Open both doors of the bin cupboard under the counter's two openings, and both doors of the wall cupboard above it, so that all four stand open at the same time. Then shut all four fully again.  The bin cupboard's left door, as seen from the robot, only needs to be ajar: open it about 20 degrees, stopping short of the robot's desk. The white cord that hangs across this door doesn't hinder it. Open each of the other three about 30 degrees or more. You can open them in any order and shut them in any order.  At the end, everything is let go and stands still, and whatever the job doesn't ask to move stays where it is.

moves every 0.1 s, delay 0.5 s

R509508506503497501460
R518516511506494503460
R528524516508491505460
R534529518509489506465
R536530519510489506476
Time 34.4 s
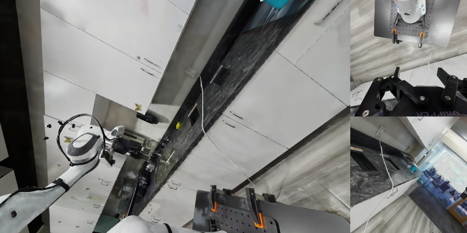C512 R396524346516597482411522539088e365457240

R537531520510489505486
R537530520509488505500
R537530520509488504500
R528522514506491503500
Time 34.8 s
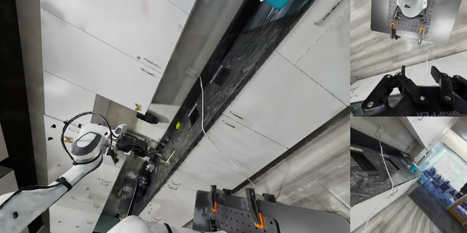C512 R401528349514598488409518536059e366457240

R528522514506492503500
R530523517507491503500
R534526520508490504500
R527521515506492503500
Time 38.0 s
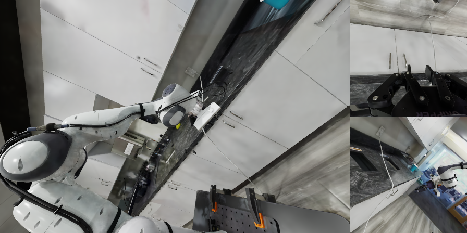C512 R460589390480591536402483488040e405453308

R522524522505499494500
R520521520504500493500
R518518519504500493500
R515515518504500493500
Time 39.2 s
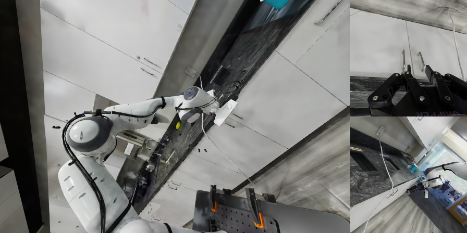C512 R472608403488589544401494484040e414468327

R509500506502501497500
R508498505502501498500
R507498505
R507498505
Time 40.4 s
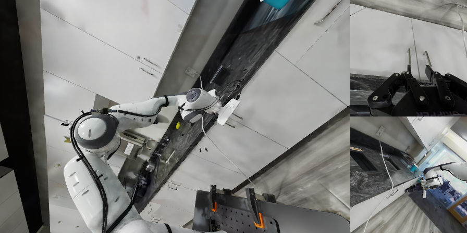C512 R475611406492588546401499485040e416471329

R502518515
R503529523
R504537528
R506539528
R506541529
R507542530
R507534525500502499500
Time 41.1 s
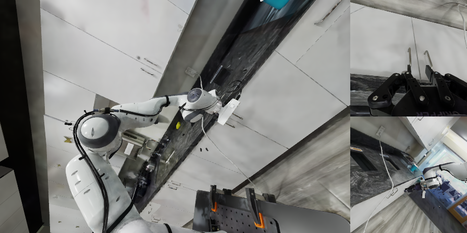C512 R475613408492588547401499485040e417473331

R506528520
R505523517
R504514512501501500460
R504507509501501500460
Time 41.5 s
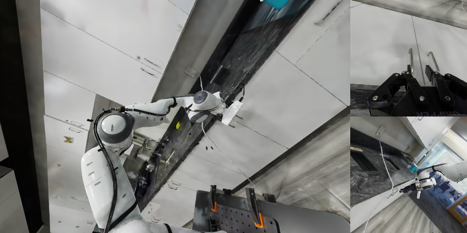C512 R475623415492588546401499484040e419482338

R504502505500501500463
R503499502500501500474
R502498492500500500484
R501499482500499501491
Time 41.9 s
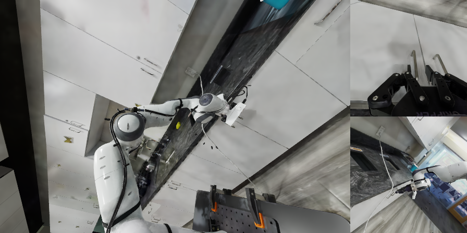C512 R475632421493588546401500485039e421491342

R503499467500498501491
R504499452499497501491
R506498442499497501491
R509498436498497501491
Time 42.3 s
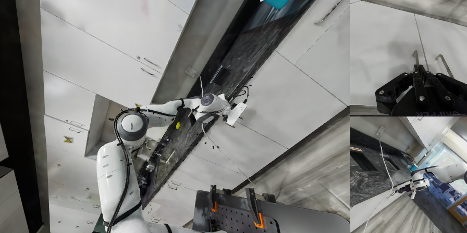C512 R476634422493588547401500485010e422493343

R511498434498497501491
R513498435
R511498448
R513498449499499500491
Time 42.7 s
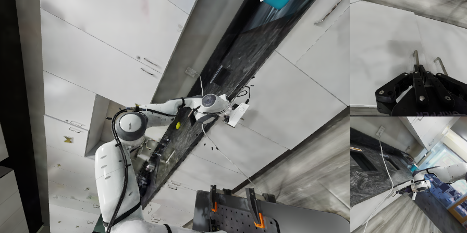C512 R476634417492588547401500483010e423491341

R515498450499498500491
R517498446
R515498454499499501491
R517498453498498501491
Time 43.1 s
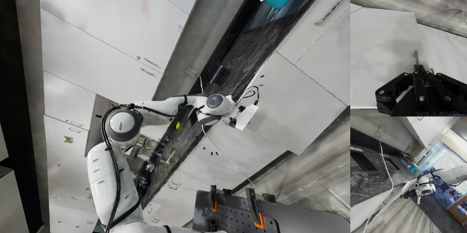C512 R479634402490588546402500479009e427486336

R519497452
R522497449498497500491
R519497456498498500491
R521497455498497501491
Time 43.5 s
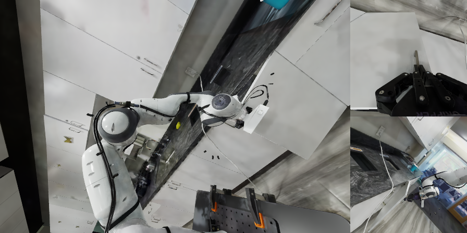C512 R483634390489588546403500477009e430483331

R523497455498497501491
R524497455498497501491
R523497459498497501491
R520497465499497502491
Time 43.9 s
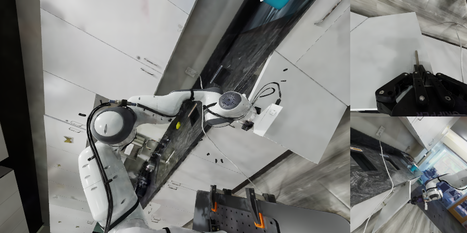C512 R488634379489588546403501475010e433482328

R512497477499498502530
R505497486499498503530
R500485489499498503530
R498474489499498503520
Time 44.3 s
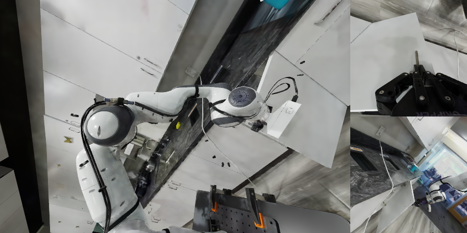C512 R495634368488589545404501472010e437482324

R495451488500499503510
R491430486500500503500
R476417495500502504500
R472433498500502505500
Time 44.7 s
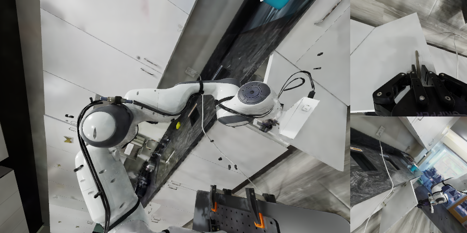C512 R500634361489589544404502472025e439482321

R459435506500503505500
R452452512500503505500
R449462517499504505500
R449470520498504504500
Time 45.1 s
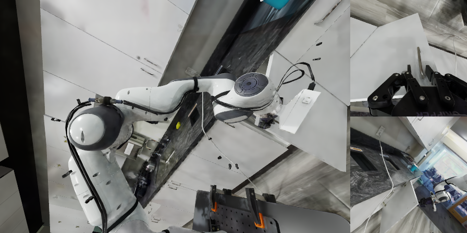C512 R503625359490589544405503470040e437477318

R458478515498504504500
R460486518498504503500
R462491521499505503500
R460494526499506503500
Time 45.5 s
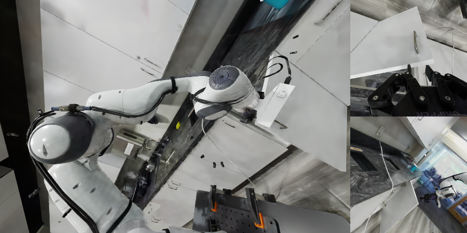C512 R497608364490588547404503473040e428465312

R465495522499505503500
R466498524499505502500
R468501526500506502500
R467504530500506502500
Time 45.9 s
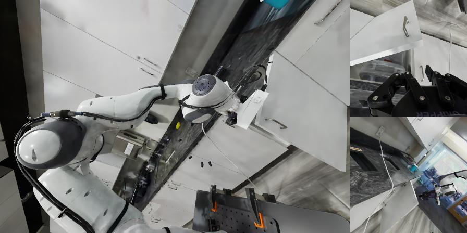C512 R487603371489588547403502474040e421460311

R471505523499505502500
R473511524499505502500
R475516527499505502500
R476520532499506502500
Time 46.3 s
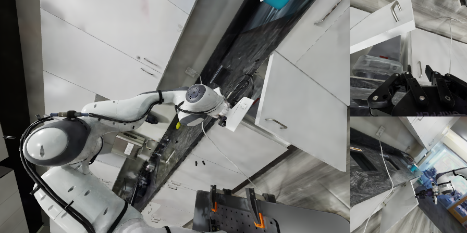C512 R479603380490587548403501477040e418460313

R482518528499504501500
R484521530499504501500
R485523532499504500500
R485526535499504500500
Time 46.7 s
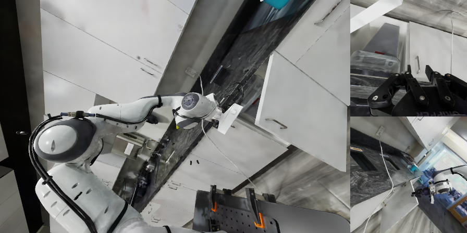C512 R470604389491587549402501481040e416461316

R487523529
R489527530
R491529531499502499500
R492531533
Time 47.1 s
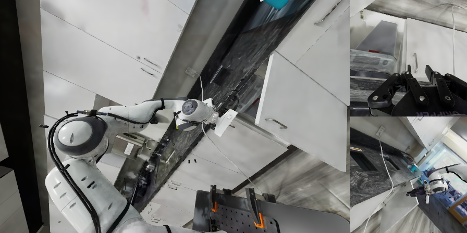C512 R464609398492586550401500484040e415465322

R494528529
R496527526
R499525522500501499500
R501522520
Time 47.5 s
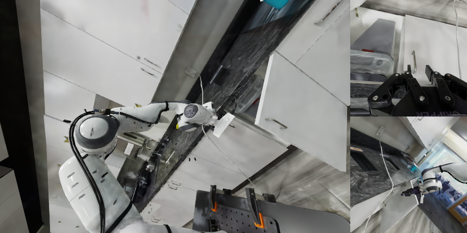C512 R459616406493586550401499487040e415470329

R502519517
R502515515
R501512513
R500510511
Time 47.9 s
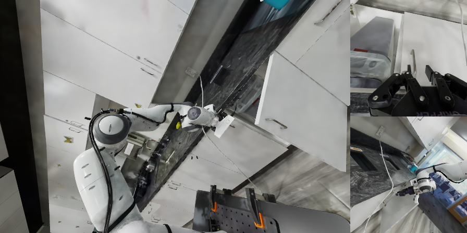C512 R456624414493586550401499488040e416478335

R499509510
R499508509
R499508509
R500507507
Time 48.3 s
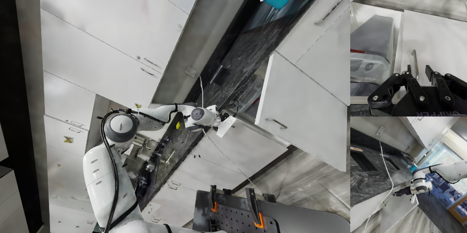C512 R456629419493586550401498489040e417483339

R500504505
R500502504
R500501503
R500500502
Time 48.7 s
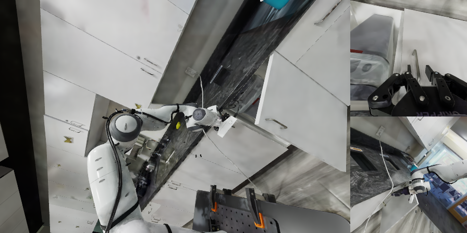C512 R456632421493586550401498489040e418486341

hold
hold
hold
hold
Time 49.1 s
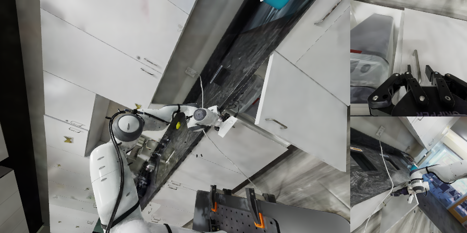C512 R456633422493586550401499489040e418488342

hold
hold
hold
hold
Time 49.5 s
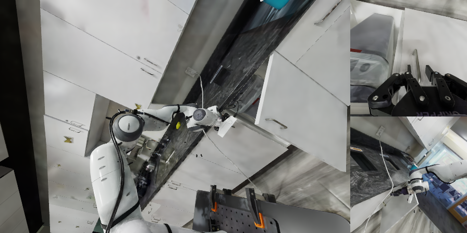C512 R455633423494586550401499488040e417488342

hold
R498500501
hold
hold
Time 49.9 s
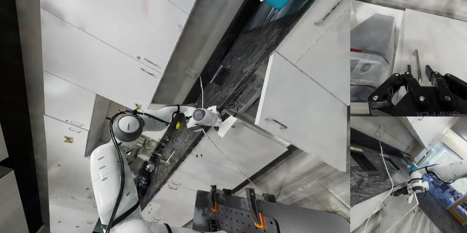C512 R456633422494587550401500488040e417488342

hold
R500500501500500500460
R500500501500500500460
R500500500500500500464
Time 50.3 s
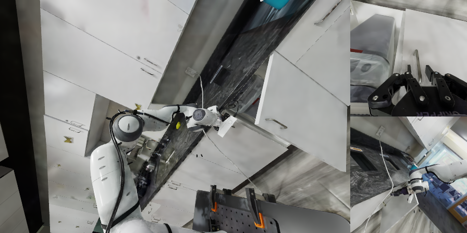C512 R456633422494587550401500489040e417488342

R500500499500500500474
R499500490500501500484
R498500482499502500491
R495500467499504500491
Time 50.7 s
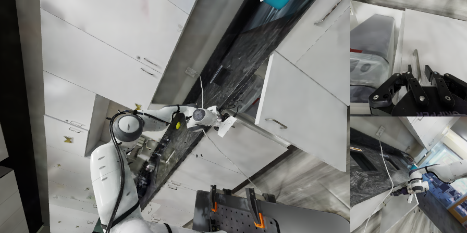C512 R456633423494587550401500489032e416488343

R492500453498504499491
R491500446497504499491
R487500440496503499491
R484500437495503499491
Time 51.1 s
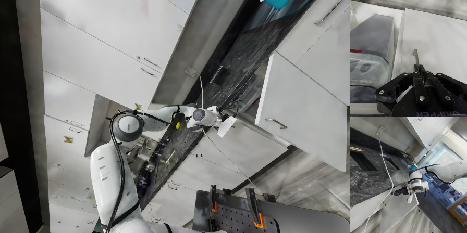C512 R455633423494586550400499490010e416488342

R482500435495502499491
R479500434495502499491
R476500435496502499491
R477499441496501499491
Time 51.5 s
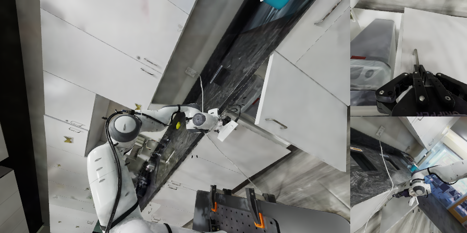C512 R455633415497586551400498498010e416485341

R478499449497499499491
R480499456497498499491e480485494
R484499468498497499530e481489497
R488499476499497499530
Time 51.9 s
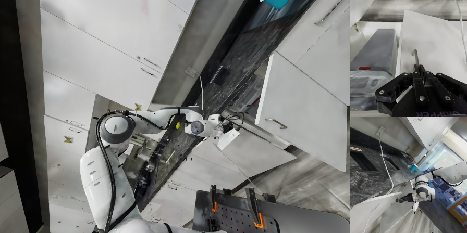C512 R451633402501588548400498505010e414480338

R489489477499496499530
R490476479501497499519
R493452480503497499510
R495431481504495499500e485446445
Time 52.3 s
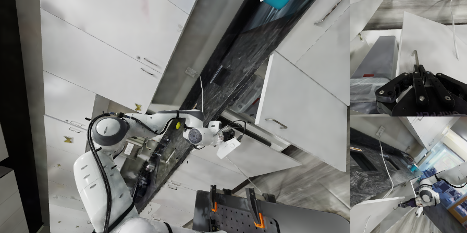C512 R447634390503588546400498509010e410476336

R499415488506494499500e484439432
R497430490505495500500
R497428494506496500500
R499429498506495501500
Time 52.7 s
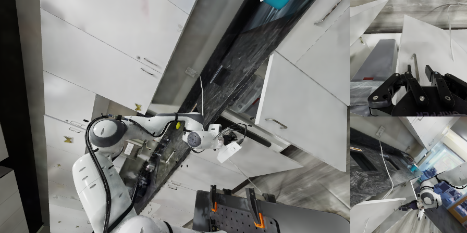C512 R445633385503590544400499509040e407473335

R504423502506495500500
R509418508508496500500
R512416511510496500500
R513417513510496500500
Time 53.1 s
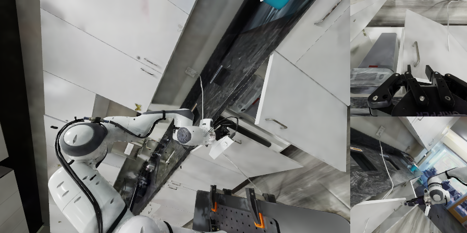C512 R448615385503587549400500506040e404462323

R513420514511496500500
R512423517511497501500
R512425519512497501500
R513426523512497501500
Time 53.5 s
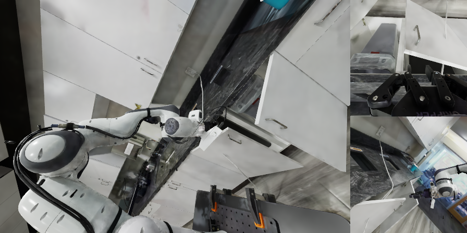C512 R451595390501583555400500502040e401453309

R515427525512497500500
R515428526512497500500
R516429527512497500500
R516429528512498500500
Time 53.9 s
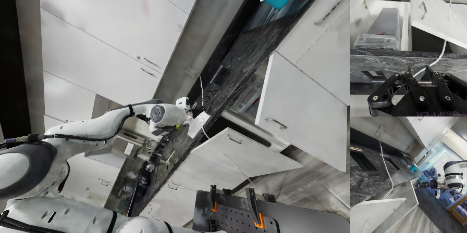C512 R457572398500577564400500500040e399448296

R517430529512498500500
R516430530512498500500
R516430530512498499500
R517431530512499499500
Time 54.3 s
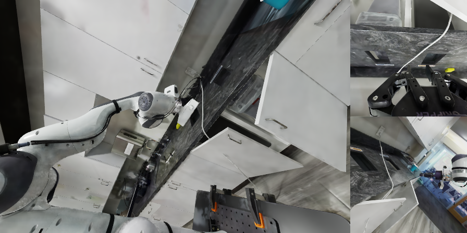C512 R461550407500568573400500500040e397446289

R517431531512499499500
R516431532513500500500
R517432535514500500500
R517433536514500500500
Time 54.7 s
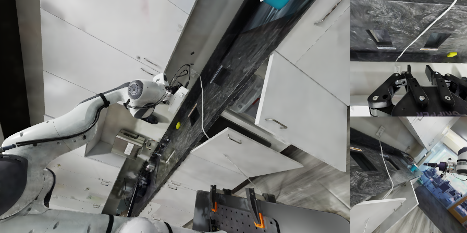C512 R467529418500557582400499500040e397446287

R517434538513500499500
R517434539513500499500
R516434540513500499500
R514433541513500499500
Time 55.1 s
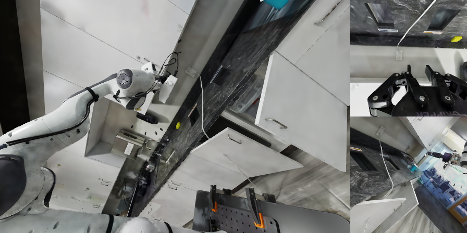C512 R471507427501545589400500501040e397446287

R512433542513499499500
R508453532509498499500
R506475521505498499500
R504492512
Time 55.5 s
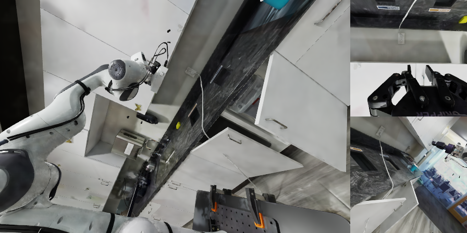C512 R475486437502532595400500502040e398447291

R503499506
R502499503
R502498502
R502498500
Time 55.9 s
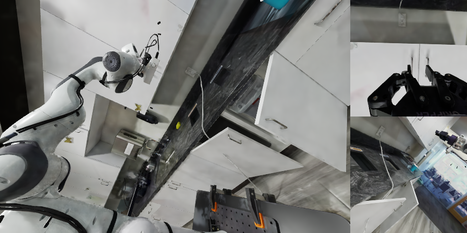C512 R477467447502520598400500502040e400448297

R502499500
hold
hold
hold
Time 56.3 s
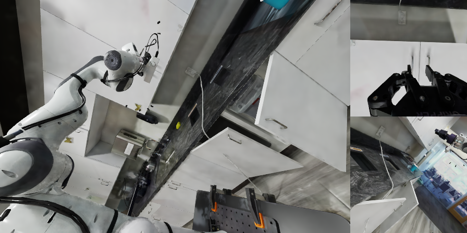C512 R477466449502519598400500502040e401449299

hold
hold
hold
hold
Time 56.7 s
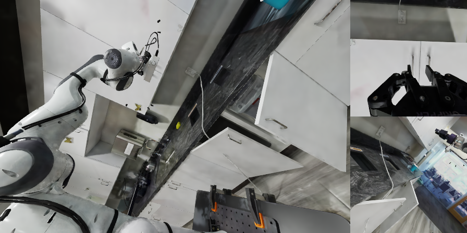C512 R478466449501519598400500501040e401449299

hold
R501497513
R500494527
R501493540
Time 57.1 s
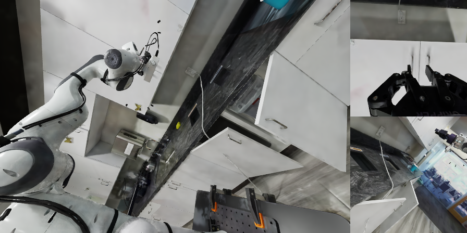C512 R478466449501519598400500501040e401450300

R502494549
R504495553
R505496543
R505496544499503499500
R505495546499503499500
R504495551499503499500
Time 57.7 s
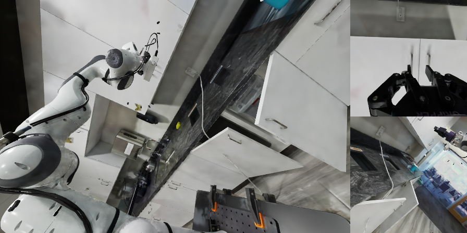C512 R477464455500518598400500500040e402451304

R503496543499503498500
R503498545499503498500
R503498548499503498500
R503498550499503498500
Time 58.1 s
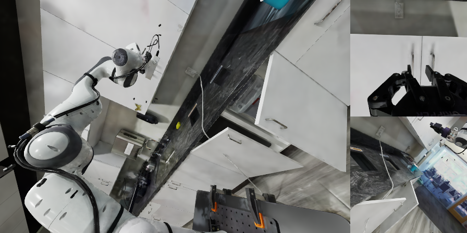C512 R477463468499518598400499499040e406457315

R503499547499503498500
R503500543500502497500
R501499531500502497460
R500497521500502497460
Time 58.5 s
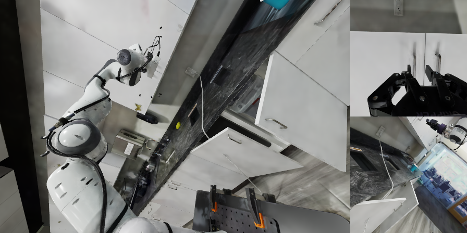C512 R477463479499518598400498499040e408464325

R499495511500501497464
R499493505499501497474
R499493493499500497484
R503494482498500497491
